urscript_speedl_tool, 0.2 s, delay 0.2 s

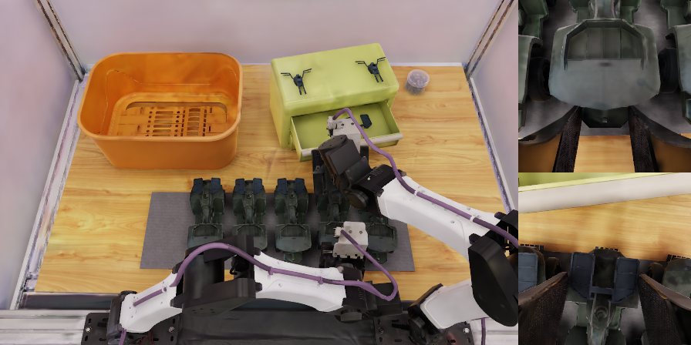R 163 862 496, -4 70 71, 100 -1 7, 64. L 159 927 336, 4 47 88, 100 1 -5, 42. Camera 969, -1 86 51, 100 1 0

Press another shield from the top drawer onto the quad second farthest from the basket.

speedl(in_tool([-0.009, 0.002, 0.008, 0.00, 0.00, 0.00]), a=5) # right
rq_move(105) # right
speedl(in_tool([-0.001, -0.005, 0.000, 0.02, -0.01, 0.03]), a=5) # left
rq_move(168) # left
